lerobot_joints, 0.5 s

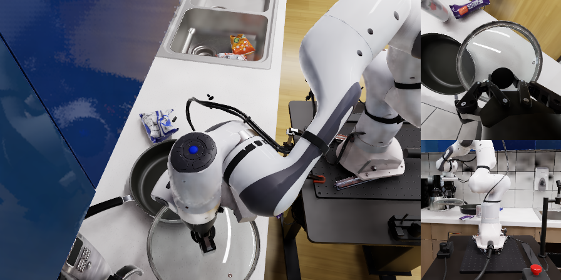R joints 26 20 11 -103 -4 122 15, 521 372 163, -1 0 -100, -36 93 0, 58. Camera 488 640 898, 2 -60 -80, -100 -4 0
{"j1.pos": 25.6, "j2.pos": 20.3, "j3.pos": 10.9, "j4.pos": -102.5, "j5.pos": -3.8, "j6.pos": 122.3, "j7.pos": 14.7, "grip.pos": 67}

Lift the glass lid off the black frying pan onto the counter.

{"j1.pos": 31.2, "j2.pos": 32.3, "j3.pos": 11.5, "j4.pos": -97.0, "j5.pos": -7.5, "j6.pos": 128.9, "j7.pos": 18.1, "grip.pos": 21}
